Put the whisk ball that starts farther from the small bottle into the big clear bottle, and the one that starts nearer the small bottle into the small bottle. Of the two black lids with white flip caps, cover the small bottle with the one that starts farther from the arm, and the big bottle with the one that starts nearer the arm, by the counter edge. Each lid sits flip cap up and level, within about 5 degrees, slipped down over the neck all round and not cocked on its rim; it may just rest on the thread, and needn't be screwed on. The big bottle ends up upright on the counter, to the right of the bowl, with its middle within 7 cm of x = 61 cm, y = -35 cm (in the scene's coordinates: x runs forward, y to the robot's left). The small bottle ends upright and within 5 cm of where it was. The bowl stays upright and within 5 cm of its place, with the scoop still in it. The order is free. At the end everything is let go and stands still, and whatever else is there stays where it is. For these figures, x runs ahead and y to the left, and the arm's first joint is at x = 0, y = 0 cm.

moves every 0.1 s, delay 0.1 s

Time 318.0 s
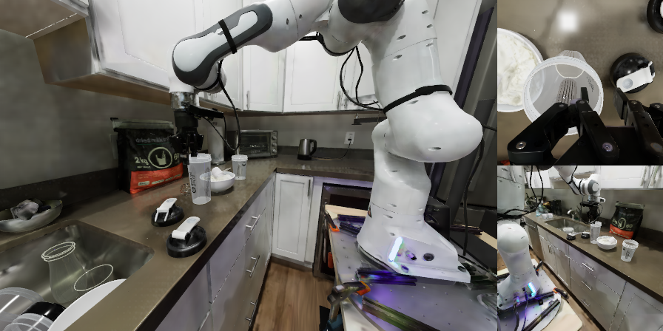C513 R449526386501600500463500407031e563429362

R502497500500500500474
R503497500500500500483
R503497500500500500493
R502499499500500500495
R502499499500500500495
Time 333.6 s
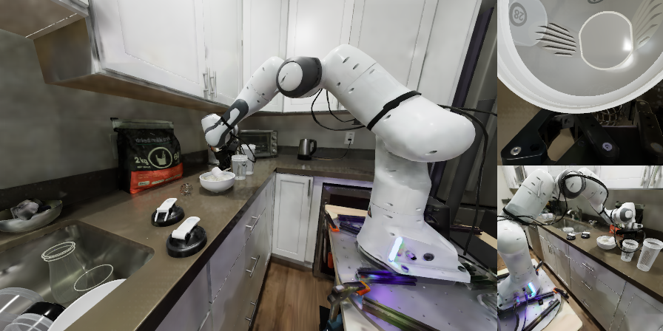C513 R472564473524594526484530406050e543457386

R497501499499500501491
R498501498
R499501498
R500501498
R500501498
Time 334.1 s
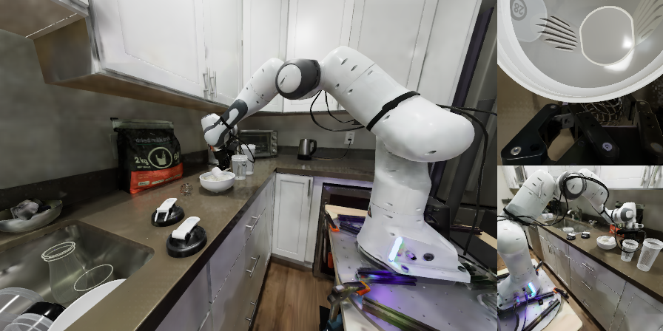C513 R471564474523594525483529406050e543458386

R501501498
R501501498
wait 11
R491481495503500508490
R480461491506499516490
R484444491504493518490
R495430491501487516490
R508424493496481509490
R516424497493477503490
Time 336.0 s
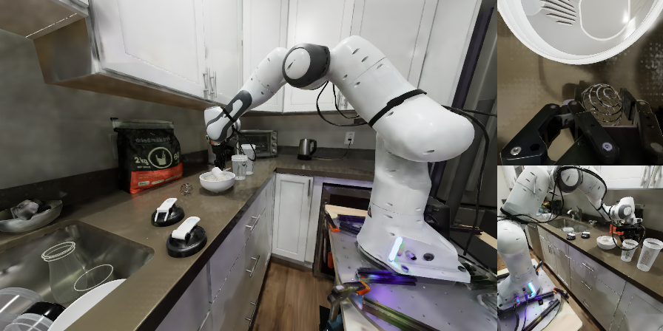C513 R463554471505596529487529405050e548450384

R521427499491476499490
R524432499490476496490
R528441499489477494490
R531447500488478492490
R535460502489479493490
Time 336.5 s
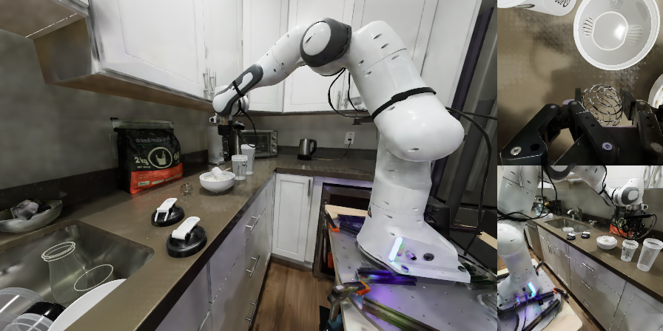C513 R470532470499599517516516403050e560439383

R535471504490482495490
R533480505492485497490
R529484504494488498490
R525488503496490499490
R522490500496492500490
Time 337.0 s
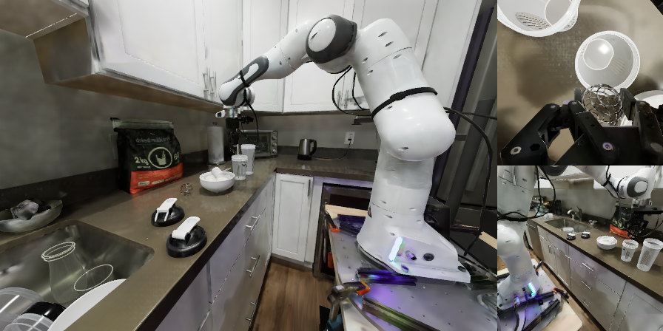C513 R481526470502600505536504407050e565436385

R520491499497493500490
R519491499497495500490
R518490500498495500490
R518489500498496501490
R516489501499497501490
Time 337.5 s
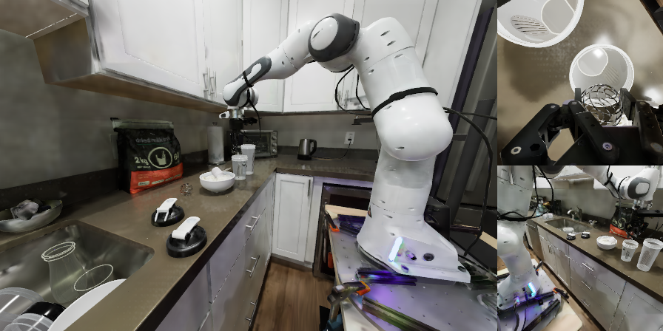C513 R485528470501600501544500410050e567435385

R514489501499497501490
R512490502
R509490503
R507489503
R506488504
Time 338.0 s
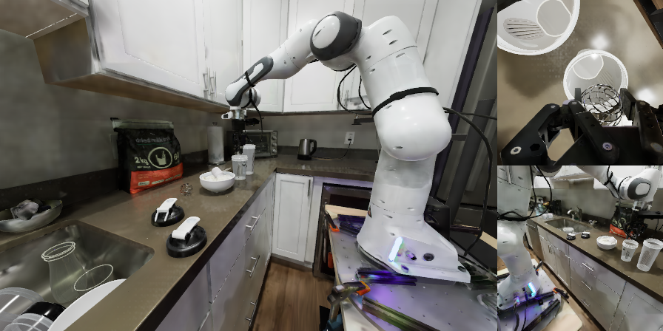C513 R488528469501600499547499412050e568434385

R506487504
R506487505
R506487505
R506488504
R505492502
R503497500
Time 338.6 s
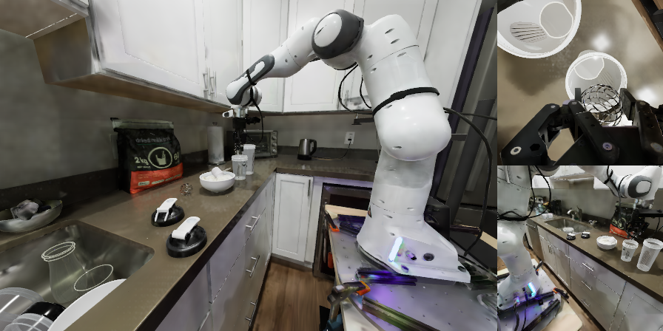C513 R489526470500600500547500412050e569434385

hold
R500502499
R500502500
hold
hold
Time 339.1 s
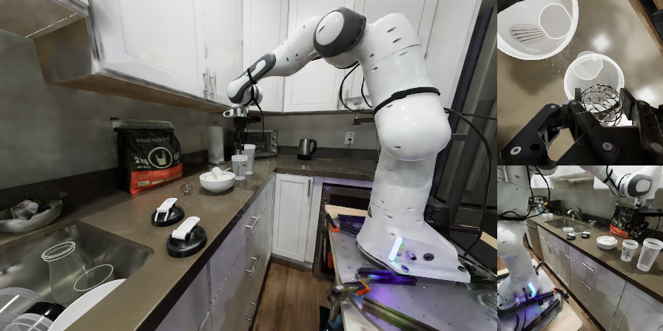C513 R489525469500600500547500412050e570433384

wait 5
R499507502
R499513502
R499517502
R499518502
R498517503
R497514504
R497512505
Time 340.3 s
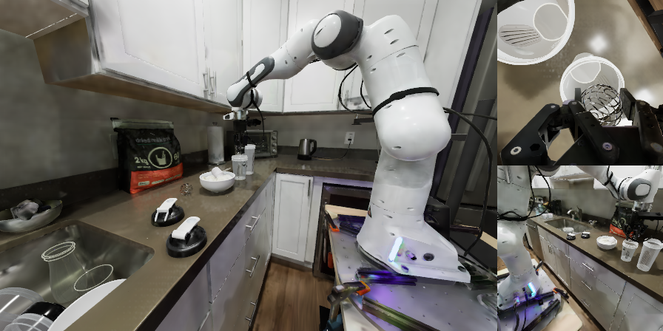C513 R490530469501600498547498412050e569434385

R497512505
R497512505
R497510504
R497508504
R497505504
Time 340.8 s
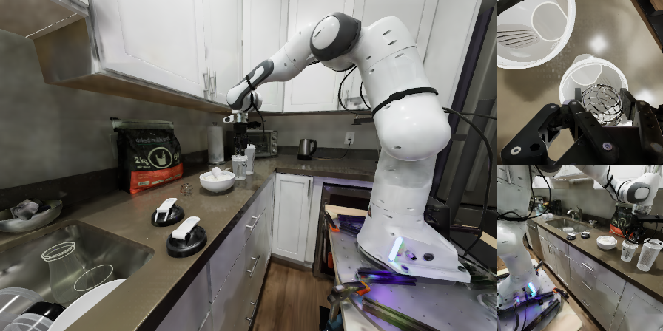C513 R490533469501600498547498412050e569434386

R497504504502499501520
R497503504502499501520
R497503504502499501520
R498503502501500501511
R499502501
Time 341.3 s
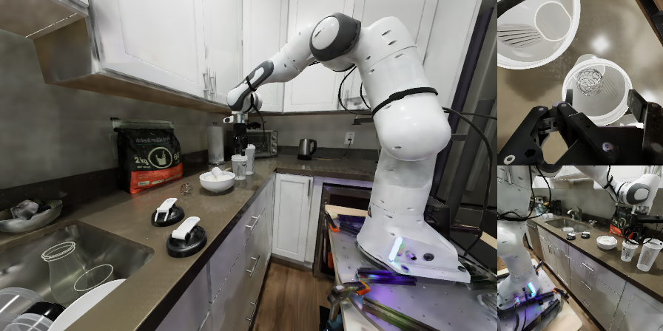C513 R489533470500600500547499412069e568435386

hold
hold
hold
hold
hold
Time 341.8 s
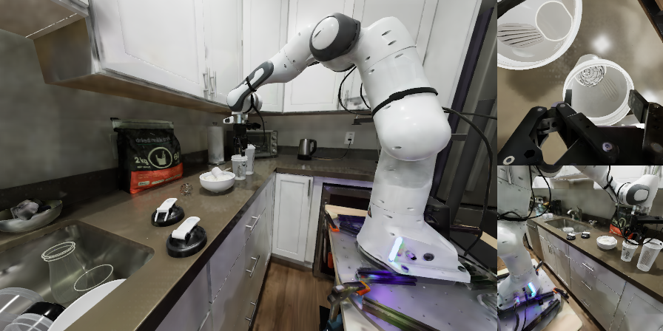C513 R489534470500600500547500412070e568435386

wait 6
R499491498
R497482497
R489478487
R481475476500500501500
R475481465
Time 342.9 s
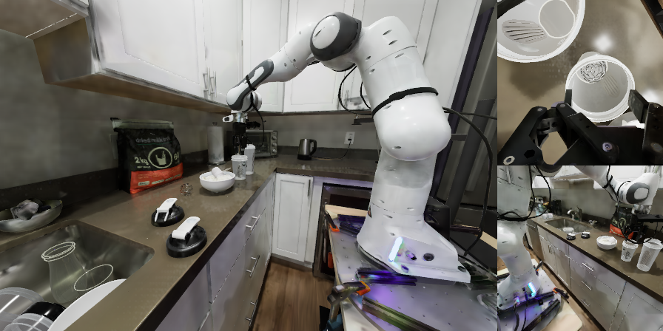C513 R487532470499600501548501412070e568434385

R472487458
R473493457500502500500
R475498458
R477501459
R478503462501503500500
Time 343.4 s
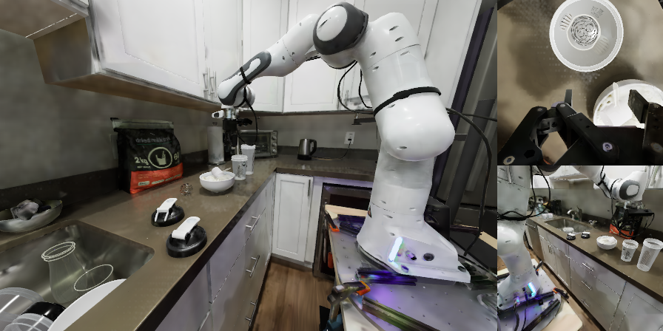C513 R475529456497600500549502413070e567433381

R477505463501503500505
R477506463502503501505
R477507464502503501500
R476508464502503501500
R475509464502503500500
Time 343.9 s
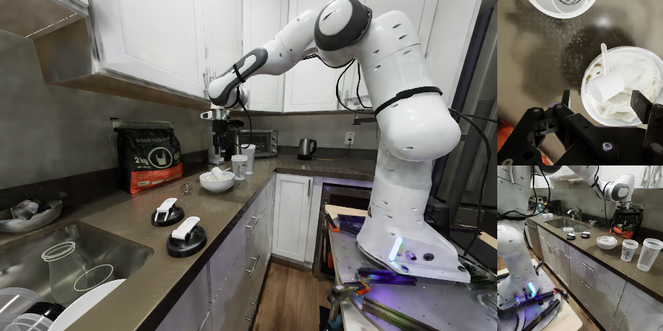C513 R464531442495600500549503413075e564433378

R475510465502503500500
R473512466502503501500
R472514467502503501500
R472515468502502501500
R472516468502502500500
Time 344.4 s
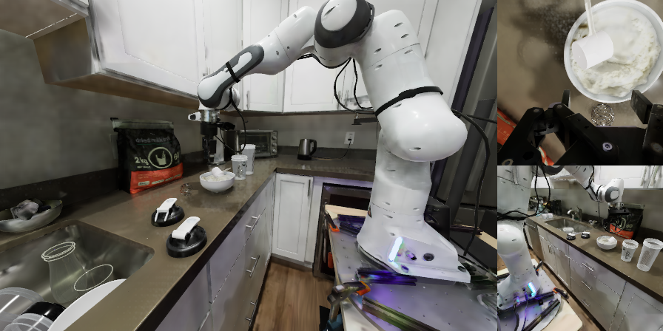C513 R453534427493600501549505413075e561434375

R471517468502503500500
R471517470502503501500
R477512481502503501500
R479512486501503500500
R481511490501503500500
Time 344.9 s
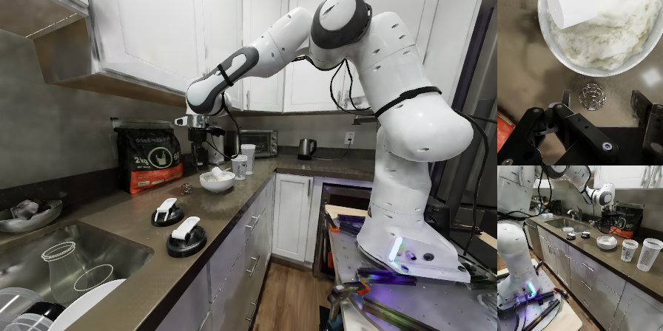C513 R445540415492600502549506413075e556436372

R481511491501503500500
R482511491
R483510491
R485509493
R487507495502502500500
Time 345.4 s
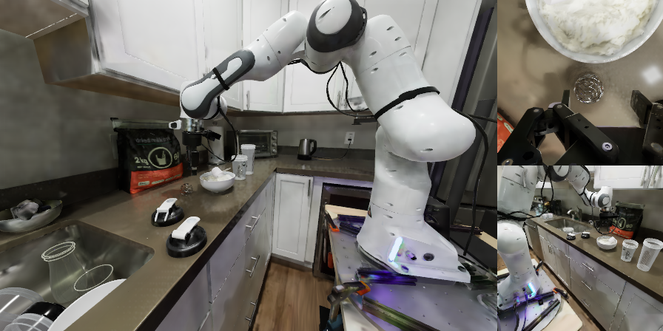C513 R440543410491600502549506413075e553439372

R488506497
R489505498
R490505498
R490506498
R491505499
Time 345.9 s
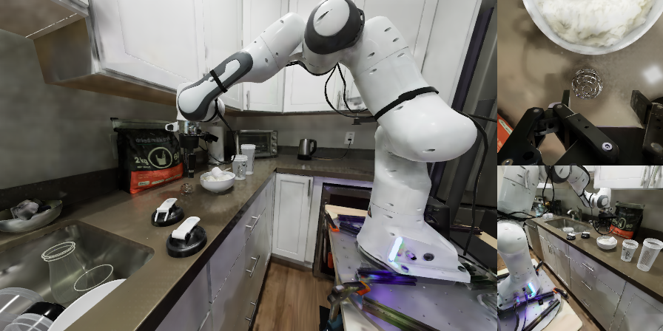C513 R438545408491600503549507413075e552440372

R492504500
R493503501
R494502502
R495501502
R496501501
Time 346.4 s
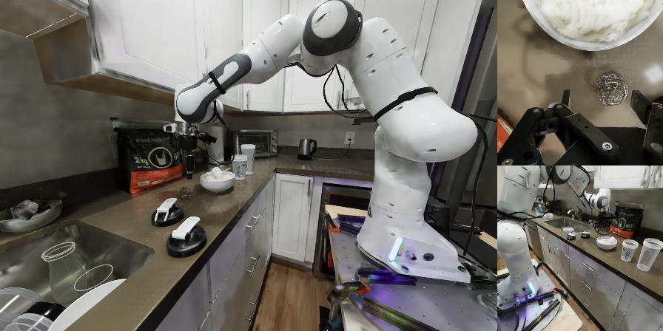C513 R437546407491600503548507412075e551441372

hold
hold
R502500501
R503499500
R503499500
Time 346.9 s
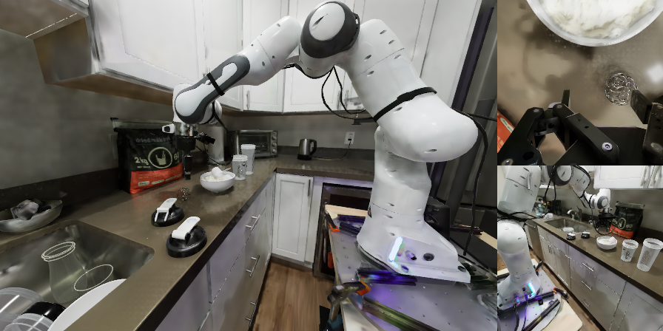C513 R435547407491599504547508412075e550442372

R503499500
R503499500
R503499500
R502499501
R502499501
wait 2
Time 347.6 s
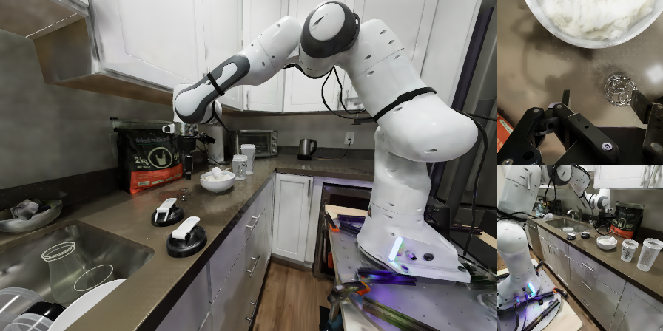C513 R436547408491600504547507412075e550442372

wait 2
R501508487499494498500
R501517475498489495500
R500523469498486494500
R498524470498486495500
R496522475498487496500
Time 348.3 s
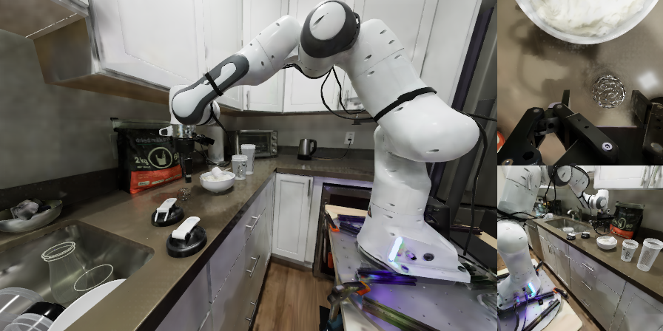C513 R437550402496600503554505416075e549442371

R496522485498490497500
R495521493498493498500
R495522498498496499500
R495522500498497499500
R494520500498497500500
